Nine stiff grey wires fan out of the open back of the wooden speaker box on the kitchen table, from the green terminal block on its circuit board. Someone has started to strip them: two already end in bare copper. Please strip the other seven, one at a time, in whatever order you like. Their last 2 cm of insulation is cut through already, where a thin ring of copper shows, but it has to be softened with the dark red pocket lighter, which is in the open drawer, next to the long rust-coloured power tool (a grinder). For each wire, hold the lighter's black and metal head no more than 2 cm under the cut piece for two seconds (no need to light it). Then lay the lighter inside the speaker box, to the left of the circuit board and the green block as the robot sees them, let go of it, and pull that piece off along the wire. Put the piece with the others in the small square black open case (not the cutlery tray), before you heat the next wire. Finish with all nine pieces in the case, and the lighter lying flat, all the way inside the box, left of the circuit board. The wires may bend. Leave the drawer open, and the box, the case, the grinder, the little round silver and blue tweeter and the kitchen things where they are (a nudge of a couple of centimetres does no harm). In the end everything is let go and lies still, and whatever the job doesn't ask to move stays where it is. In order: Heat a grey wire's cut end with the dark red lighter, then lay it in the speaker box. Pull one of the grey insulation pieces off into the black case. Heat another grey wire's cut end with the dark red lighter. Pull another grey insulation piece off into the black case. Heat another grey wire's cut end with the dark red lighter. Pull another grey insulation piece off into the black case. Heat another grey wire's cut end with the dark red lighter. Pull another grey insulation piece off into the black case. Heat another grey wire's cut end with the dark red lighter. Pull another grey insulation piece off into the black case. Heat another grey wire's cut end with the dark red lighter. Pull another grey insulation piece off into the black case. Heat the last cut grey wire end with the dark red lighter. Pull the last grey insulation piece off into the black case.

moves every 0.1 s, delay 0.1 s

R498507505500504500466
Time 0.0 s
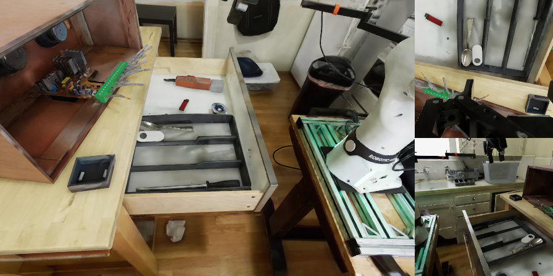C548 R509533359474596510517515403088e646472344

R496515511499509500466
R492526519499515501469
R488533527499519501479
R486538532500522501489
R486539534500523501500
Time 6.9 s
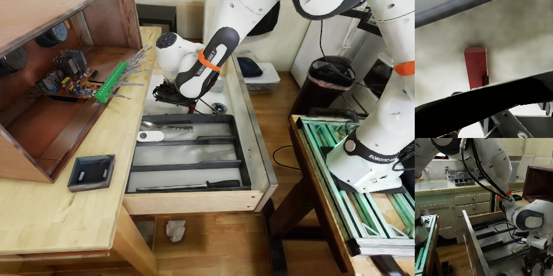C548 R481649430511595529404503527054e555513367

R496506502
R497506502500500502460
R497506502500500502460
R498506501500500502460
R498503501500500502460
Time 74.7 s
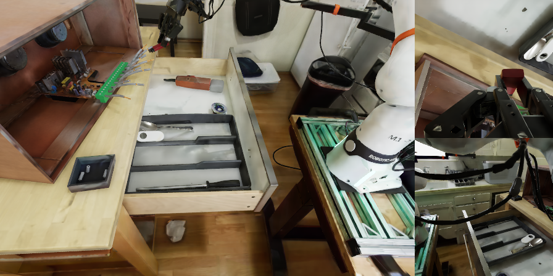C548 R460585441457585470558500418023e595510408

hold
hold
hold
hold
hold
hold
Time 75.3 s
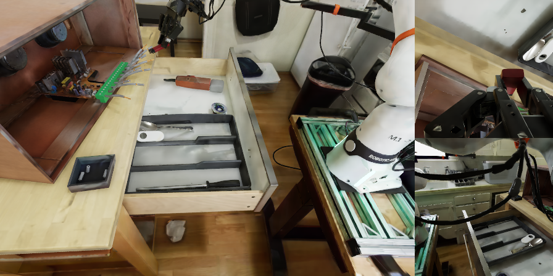C548 R461586441457585470558500418023e595510408

hold
hold
hold
hold
hold
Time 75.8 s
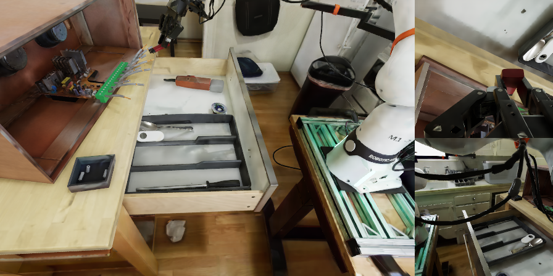C548 R461586441457585470558500418023e595510408

hold
hold
hold
hold
hold
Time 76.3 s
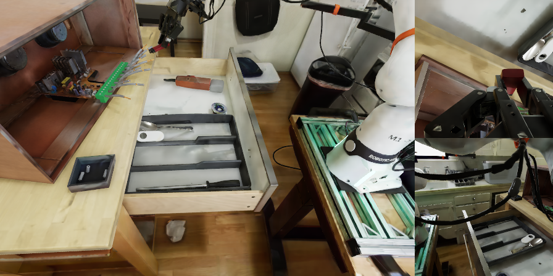C548 R461586441457585470558500418023e595510408

hold
hold
hold
hold
hold
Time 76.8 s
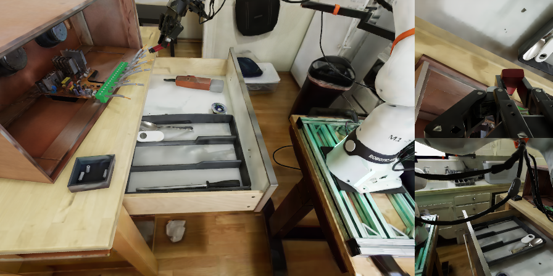C548 R461586441457585470558500418023e595510408

hold
hold
hold
R507501506
R515501511
R526502519
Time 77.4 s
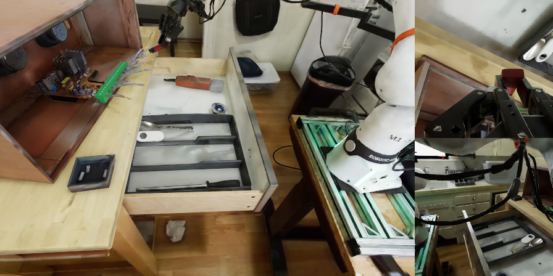C548 R461586441457585470557500418023e596510408

R535501524
R530486518
R521471510
R509452494
R502439482500499499490
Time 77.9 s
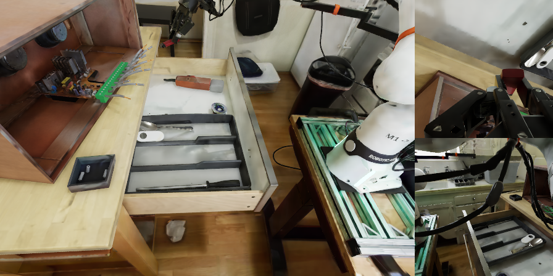C548 R470583450454584470556501417023e602509409

R496449468499502499490
R493465459499505498490
R494483455498507498490
R493495454498509499490
R493501454499510499490
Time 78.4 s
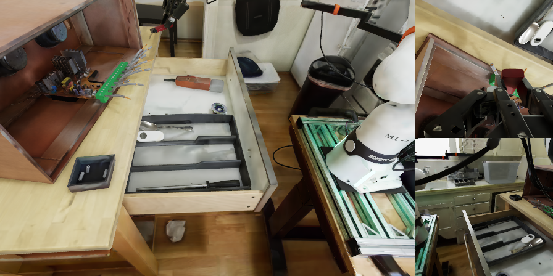C548 R465568438452583471554501416023e603500403

R495502455499510499490
R495501455499511500490
R494499456499511500490
R494499457500511500490
R494499458500511500490
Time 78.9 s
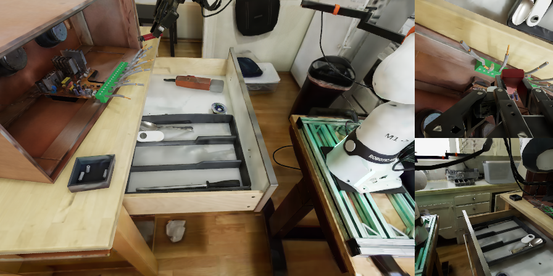C548 R459569420447580474545500410023e603493397

R492499457500511500490
R491498458500511500490
R489498457500511500490
R488497457501511500490
R488496458501511501490
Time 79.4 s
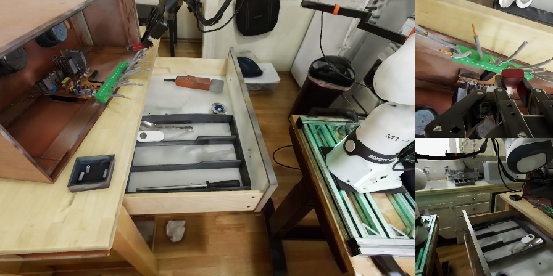C548 R454569403442579478535499406023e601488390

R487497459501512501490
R487497460501512501490
R487497462501512500490
R487496462501512501490
R486494462501512501490
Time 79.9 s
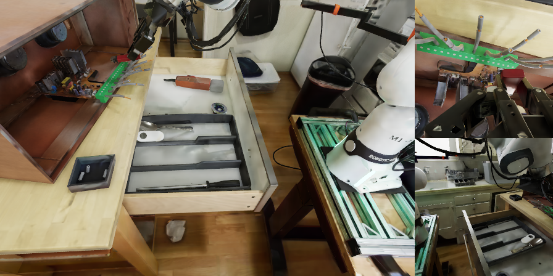C548 R448570385438577484524499403023e596484380

R486493462502511502490
R486493461502511502490
R485492460502511502490
R486492461502511502490
R485492460502511502490
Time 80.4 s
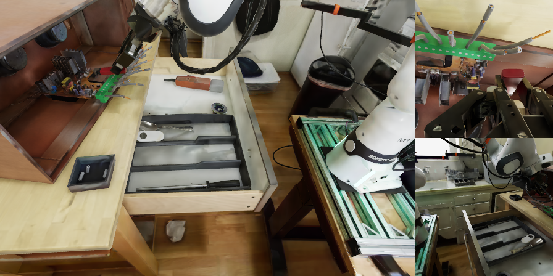C548 R443571368435576491513499401023e589481368

R485492460502511503490
R484491460501510503490
R481494461501510503490
R476496462501509503490
R473499464501509503490
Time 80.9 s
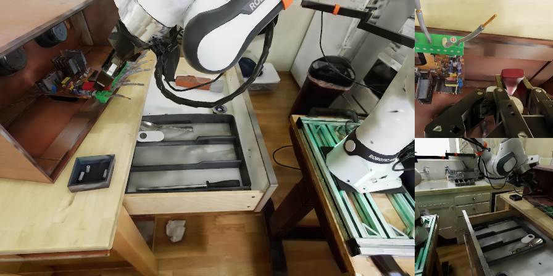C548 R438572351433574499501500400023e583481354

R466506469501507503490
R459514473501506503490
R455521478501504502490
R451527484501503502490
R448530488
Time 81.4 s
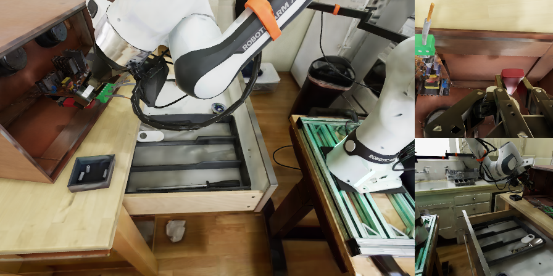C548 R431577340432573504493499400023e576485345

R448530491
R446529493
R445528493502500502490
R446526493
R448521494
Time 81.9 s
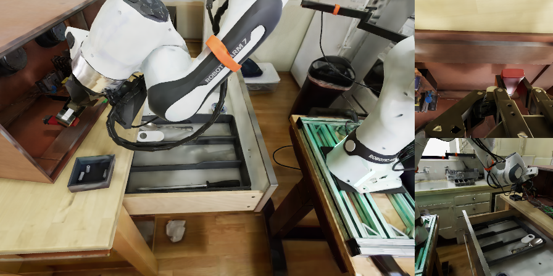C548 R418589337432573505492499400023e563497342

R452516495
R458511496
R467506498
R472505499
R476506500
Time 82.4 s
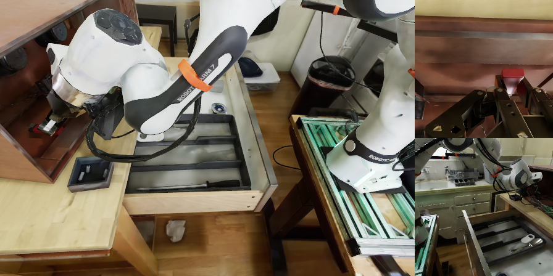C548 R406595337431572505492499400023e554508342

R479506499
R481507499
R484505498
R486506498
R487506497
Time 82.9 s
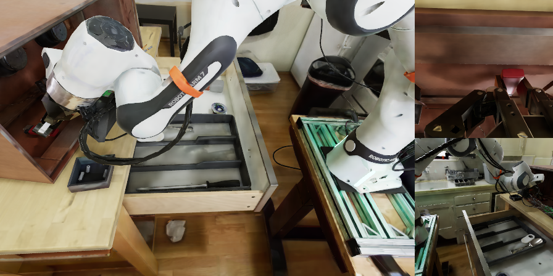C548 R402597337430572505492499400023e552513343

R488508497
R489506497
R490504497
R491501497
R491500497
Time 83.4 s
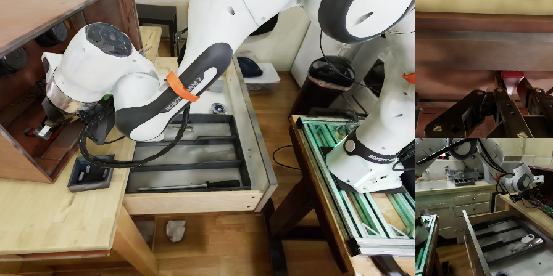C548 R401600337431572505492499400023e550515343

R493500497
R494500498
R496500499
hold
hold
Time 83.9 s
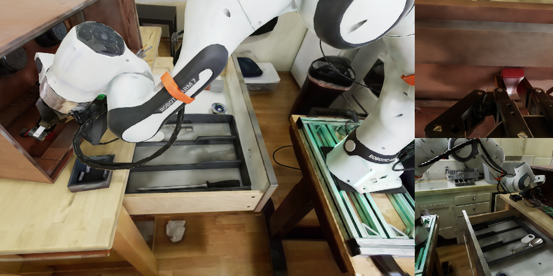C548 R399600337431572506492501400023e550517342

R501500500500500500523
R502500500500500500523
R502500500500500500523
R502500500500500500516
R502499500500500500507
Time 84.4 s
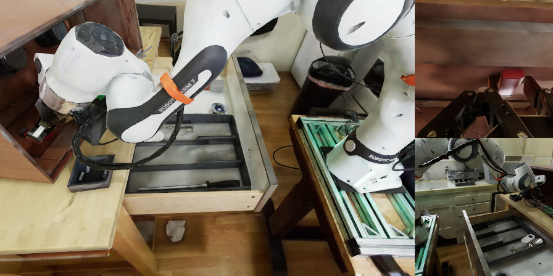C548 R399600337431572506492501400043e549518342

R502499500
R502499500
R502499500
R502499500
R502499500
R502499500
R502499500
R502499500
R502499500
R501498500
R501498500
R501498500
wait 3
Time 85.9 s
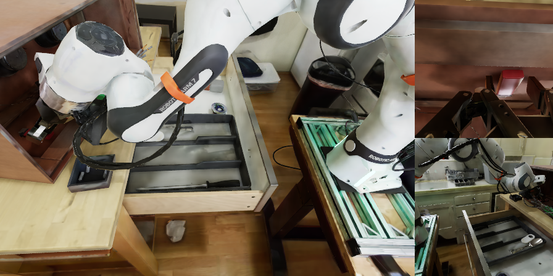C548 R399600337431572506492501400046e550517342

R507494499
R515488499
R531474499
R545462499
R554451504
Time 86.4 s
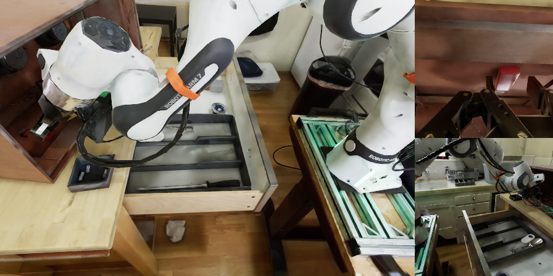C548 R402596336430572505493501400046e553511342

R560445509
R561444515
R561446520
R554458527500497498481
R547469531500493497481
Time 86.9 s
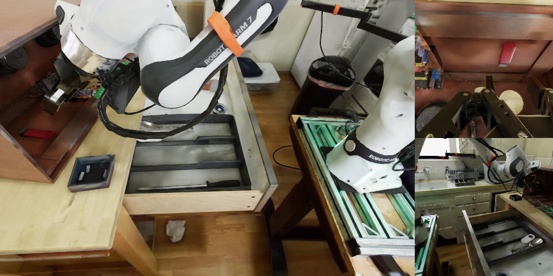C548 R419576340430571506492500400045e568491344

R539478534500491497483
R529488539501488497493
R522494542501486497500
R516498544501485497500
R512499546501485497500
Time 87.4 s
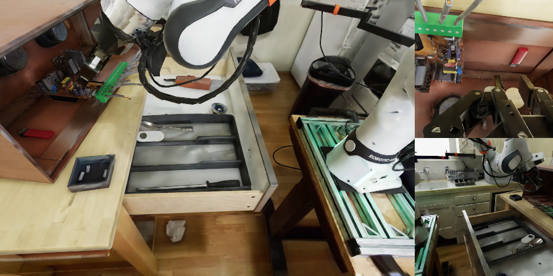C548 R432569354432573498504500400027e581482356

R509498546500485498500
R505498544499484498500
R502498544498484499500
R500496546498484500500
R497493547497484500500
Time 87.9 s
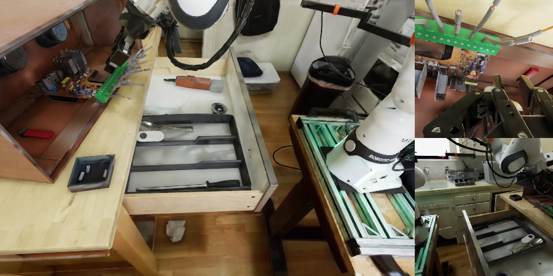C548 R440571372437577488522503402027e587483371

R496490548496484500500
R495488549496484501500
R495487550496484501500
R496487551496484502500
R496487553496485502500
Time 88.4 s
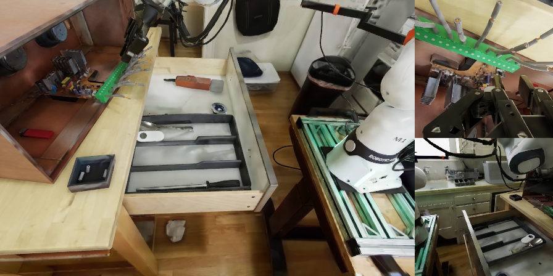C548 R444572388444580477541503409027e591488384

R497488554496485502500
R498488555497485502500
R498488556497485501500
R499489558498485501500
R500491561499485501500
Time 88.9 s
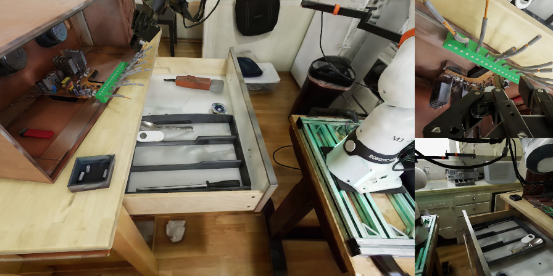C548 R447572404451580466558500418027e591495393

R501494562499486501500
R500497559499488501500
R498498551500491501500
R496499545500492501500
R496500539501493500500
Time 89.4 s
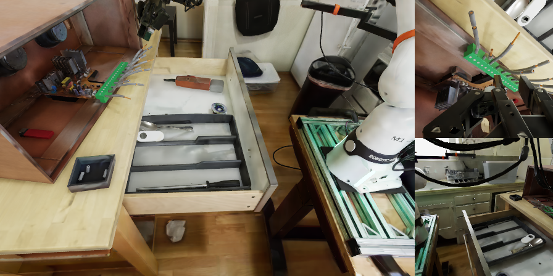C548 R451570419458580458571500429027e588504400

R496499537501495500500
R497500535501496500500
R498500533
R498501530501498500500
R499501529
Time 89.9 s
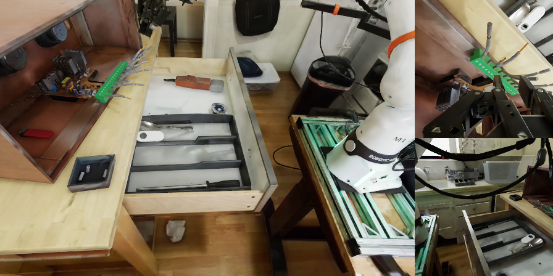C548 R451570425462581455576500435027e584511402

R500502529501499500500
R501502529501499500500
R501502528
R501502526
R501503523
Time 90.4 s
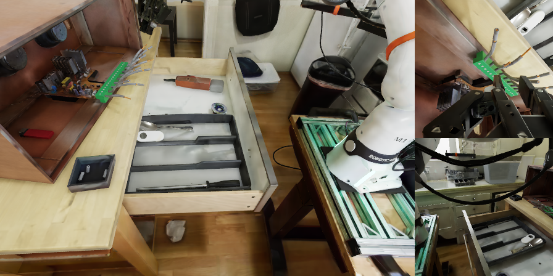C548 R451570428463580454578500438027e581514402

R501503521
R501503520
R500501519
R499497517
R499494514
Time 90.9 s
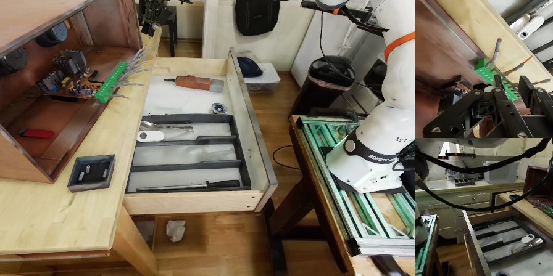C548 R451572431464581454578499438027e580517403

R499492509
R499493504
R499496500
R500499498
R501501498
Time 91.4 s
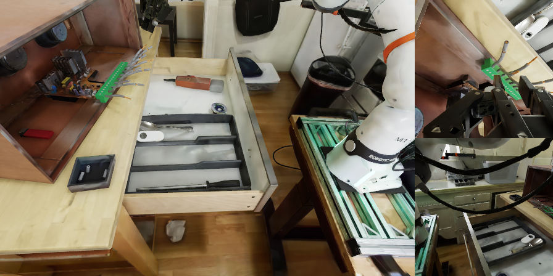C548 R451570434462581455577500437027e579518403

R501501499
R502501500
R502501500
R502501500
R502501500
R502501500
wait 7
R500498499
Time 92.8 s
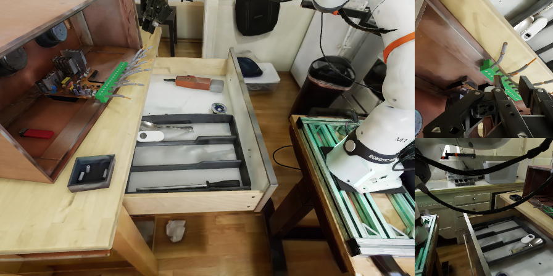C548 R451571434463581454577500437027e579518403

R499498499
R499498499
hold
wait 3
R499508501
R499516501
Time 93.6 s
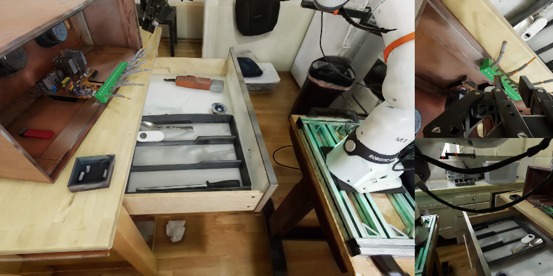C548 R451571434463581455577500437027e580517403

R500525500500501500500
R500532501500502500500
R499532501
R499529501
R499525500
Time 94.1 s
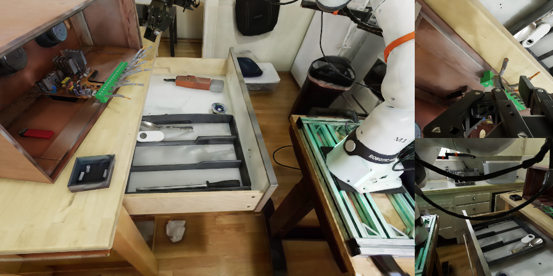C548 R451579434463582456576500435027e581518404

R498522500
R497520500
R496518501
R496513501
R496509501
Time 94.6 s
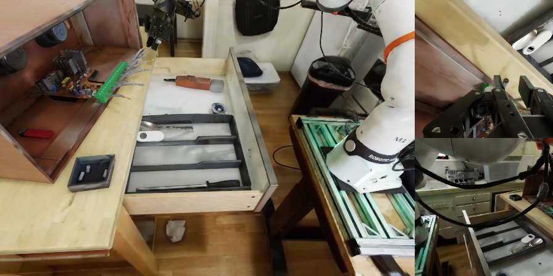C548 R452586433463582456576500435027e582519405

R496506501
R496504501
R496503501
R496503501
R496504501499500501473
R496503501499500501473
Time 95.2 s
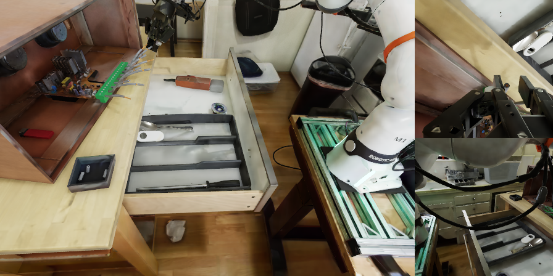C548 R452587434463582456576500435026e582519405

R496502501499500501476
R496500501499500501486
R497498500499500501494
R497498500499500500494
R500497503499500500494
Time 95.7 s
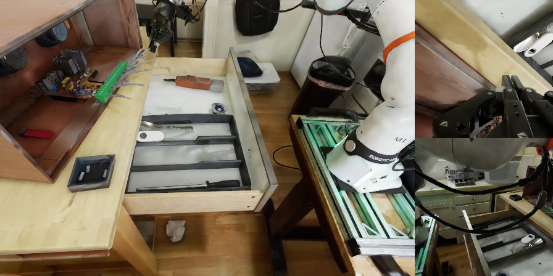C548 R452588434462581456576500435006e581520406

R504496506
R508496509
R512496512
R515495515
R517495516
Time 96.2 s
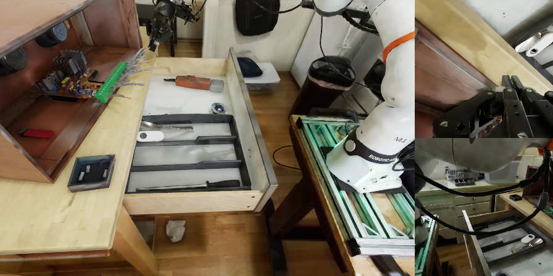C548 R451588436461581456576501435006e581521406

R522495520
R526495522
R530492512499502499494
R533489500499504498494
R534486480500507497494
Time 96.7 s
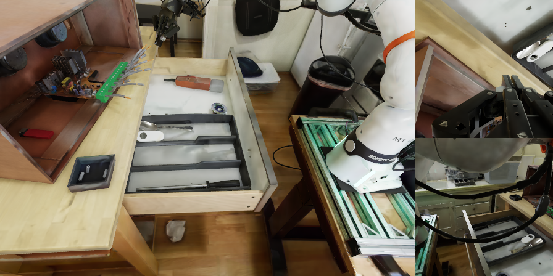C548 R457587444460580457575502433006e585520407

R534484464502510496494
R536485452503512494494
R539488446503514492494
R541493443504514491494
R541498444504514490494
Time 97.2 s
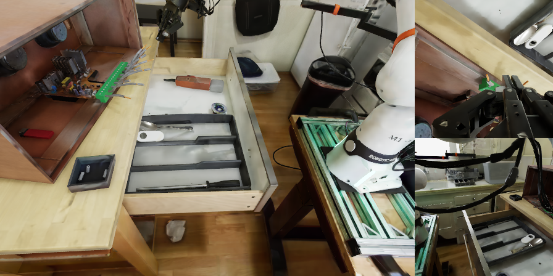C548 R460578434453579461567503426006e595505404

R540502446504514490494
R536505447505514490494
R532506448505513490494
R529507449505513490494
R525508450505512490494
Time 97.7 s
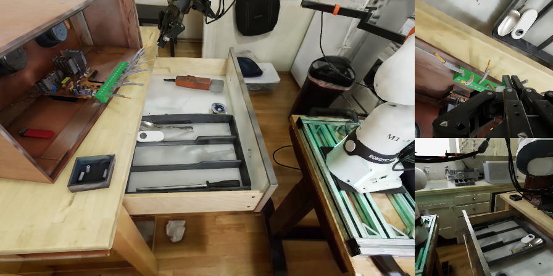C548 R464575414453582468557501418006e601490392

R523509451505512490494
R520510453506511490494
R517510453506511491494
R515510453506511491494
R514509454505511491494
